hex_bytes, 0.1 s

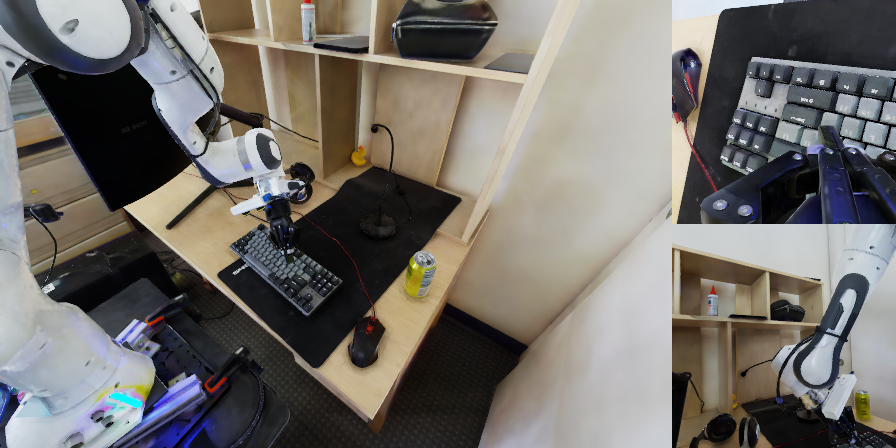R -130 558 503, 23 76 -61, -74 54 39, 0. Camera 628, 0 65 76, 100 1 0

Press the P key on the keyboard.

8037FD8057F68017FBFFA
